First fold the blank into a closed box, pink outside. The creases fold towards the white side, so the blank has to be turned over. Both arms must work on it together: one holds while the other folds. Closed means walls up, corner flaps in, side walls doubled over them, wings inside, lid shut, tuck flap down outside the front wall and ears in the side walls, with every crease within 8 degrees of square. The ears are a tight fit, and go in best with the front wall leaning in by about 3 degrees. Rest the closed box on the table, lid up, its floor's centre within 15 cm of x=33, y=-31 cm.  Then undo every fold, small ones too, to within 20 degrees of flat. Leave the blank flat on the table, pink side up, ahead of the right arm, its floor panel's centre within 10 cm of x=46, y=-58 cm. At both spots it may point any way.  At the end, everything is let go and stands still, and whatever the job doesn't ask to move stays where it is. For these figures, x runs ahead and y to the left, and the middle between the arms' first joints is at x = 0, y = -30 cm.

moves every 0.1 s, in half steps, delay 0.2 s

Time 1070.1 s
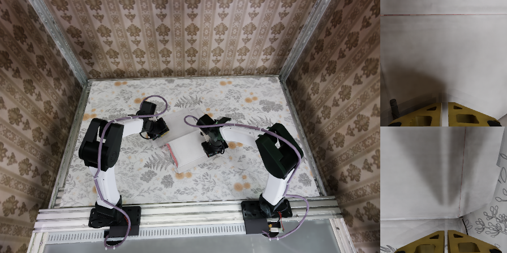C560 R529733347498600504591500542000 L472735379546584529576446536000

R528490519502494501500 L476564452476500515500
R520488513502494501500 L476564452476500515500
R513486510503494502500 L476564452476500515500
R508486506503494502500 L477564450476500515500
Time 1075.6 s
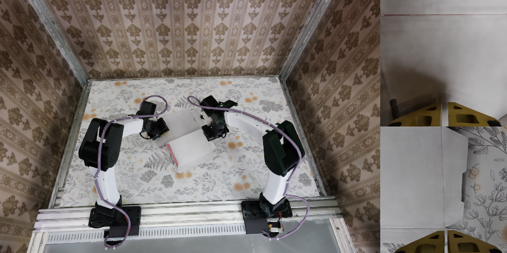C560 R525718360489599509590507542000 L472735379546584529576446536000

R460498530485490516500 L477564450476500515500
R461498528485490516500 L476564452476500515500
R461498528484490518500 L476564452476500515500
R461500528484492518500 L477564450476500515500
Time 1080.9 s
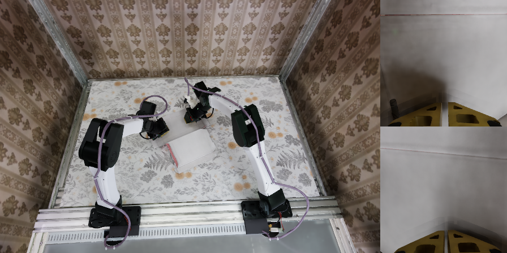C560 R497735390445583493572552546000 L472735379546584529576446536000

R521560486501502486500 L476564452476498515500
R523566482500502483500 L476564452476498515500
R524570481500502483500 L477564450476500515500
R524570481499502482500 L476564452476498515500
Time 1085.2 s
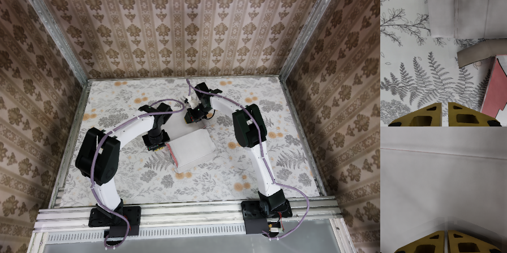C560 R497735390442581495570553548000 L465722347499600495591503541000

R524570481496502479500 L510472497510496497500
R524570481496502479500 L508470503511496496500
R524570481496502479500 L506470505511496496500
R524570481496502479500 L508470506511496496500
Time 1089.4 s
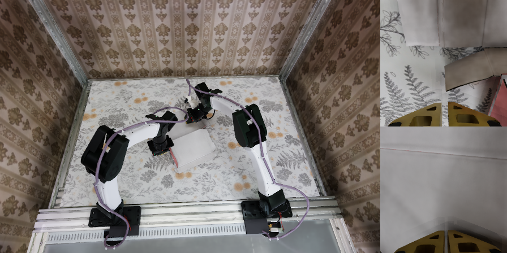C560 R497735390442581495570553548000 L469732348500600499591501541000

R524570481496502479500
R524570481496502479500 L495500504
R524570481496502479500 L493500510
R524570481496502479500 L492500514
R524570481496502479500 L490498520
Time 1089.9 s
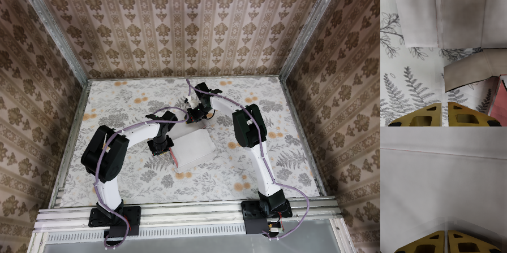C560 R497735390442581495570553548000 L469733348500600499591501540000

R524570481496502479500 L492494524
R524570481496502479500 L491490531
R526570482496502479500 L494486531
R526570482496502479500 L495486529
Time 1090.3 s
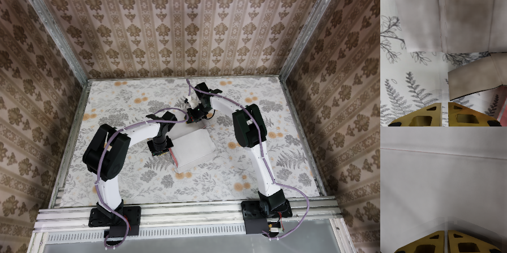C560 R497735390442581495570553548000 L467734349499600497592502539000

R524570481496502479500 L494486528
R524570481496502479500 L495486526
R524570481496502479500 L495486524
R524570481496502479500 L499486522
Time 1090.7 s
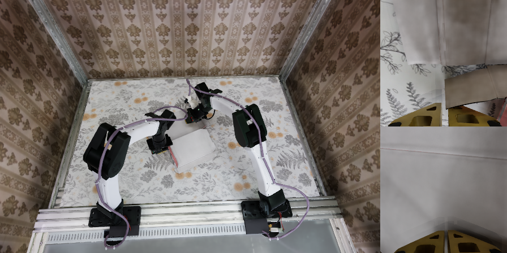C560 R497735390442581495570553548000 L467734350499600497592502539000

R524570481496502479500 L500488520
R524570481496502479500 L500488520
R526570482496502479500 L500488520
R524570481496502479500 L501488518
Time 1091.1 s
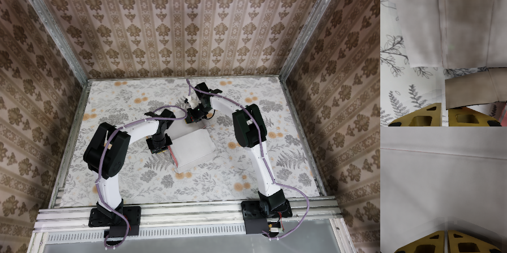C560 R497735390442581495570553548000 L466734351499600497592503539000

R524570481496502479500 L505490514
R524570481496502479500 L508492509
R524570481496502479500 L509496504
R524570481496502479500 L507500498
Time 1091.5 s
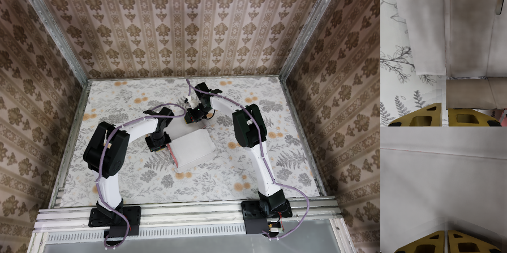C560 R497735390442581495570553548000 L465733353498600498591502541000

R524570481496502479500 L503502492
R524570481496502479500 L500502493
R524570481496502479500 L499502494
R526570482496502479500 L499502494
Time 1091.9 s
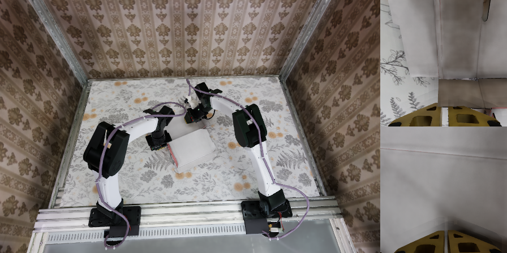C560 R497735390442581495570553548000 L466732354499600500591501541000

R524570481496502479500 L499502494
R524570481496502479500 L499502494
R524570481496502479500 L498502496
R524570481496502479500 L498502496
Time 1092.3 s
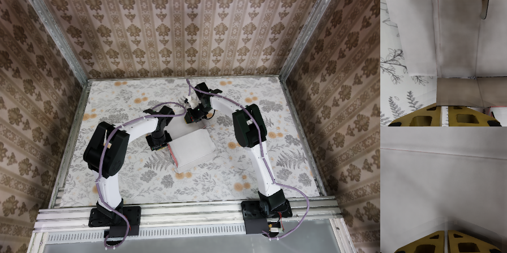C560 R497735390442581495570553548000 L466732354500600499591501541000

R526570482496502479500 L496502495
R526570482496502479500 L496502495
R524570481496502479500 L498502496
R524570481496502479500
R524570481496502479500
R526570482496502479500
R524570481496502479500 L502496487
R524570481496502479500 L508492473
R524570481496502479500 L511464463
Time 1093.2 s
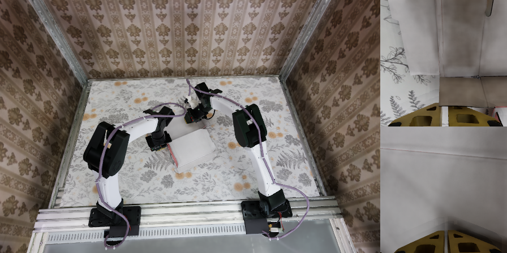C560 R497735390442581495570553548000 L466733353499600498591501541000

R524570481496502479500 L518432463
R526570482496502479500 L518408466505496496500
R524570481496502479500 L511402458
R526570482496502479500 L527426448497494500500
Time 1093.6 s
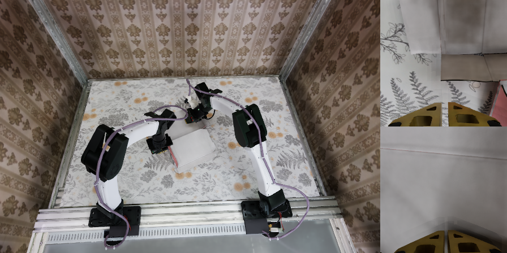C560 R497735390442581495570553548000 L468728348500600499592500539000

R524570481496502479500 L546448439497494500500
R524570481496502479500 L540468447497494500500
R524570481496502479500 L543474447499492502500
R524570481496502479500 L545472447500490500500
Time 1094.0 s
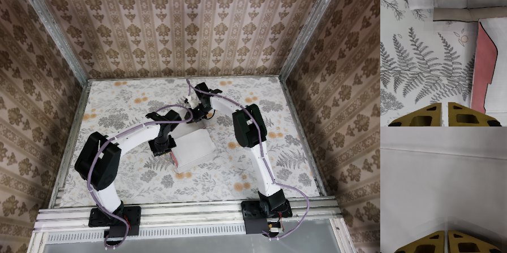C560 R497735390442581495570553548000 L473722341500600499593501537000

R524570481496502479500 L538472456502490501500
R524570481496502479500 L539472455503492500500
R524570481496502479500 L535472461503490500500
R526570482496502479500 L536472462503490500500
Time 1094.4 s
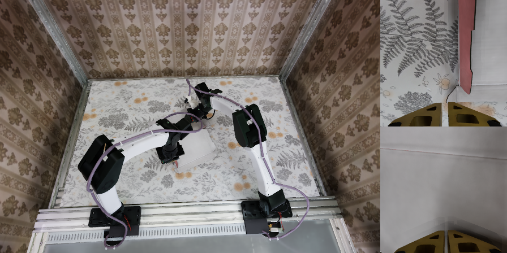C560 R497735390442581495570553548000 L481722333499600498593502537000

R524570481496502479500 L527472471503492500500
R524570481496502479500 L523480490503490500500
R524570481496502479500 L520488503503490500500
R524570481496502479500 L521494506503492500500
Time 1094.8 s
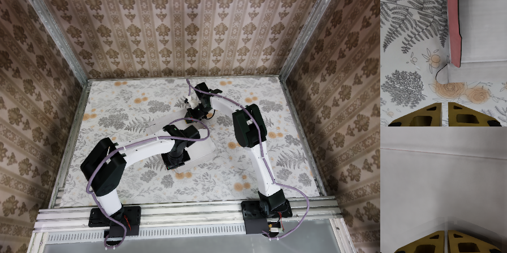C560 R497735390442581495570553548000 L486721327499600498593502538000

R524570481496502479500 L521502506
R524570481496502479500 L521508506
R524570481496502479500 L523508510
R524568481496502479500 L527506511
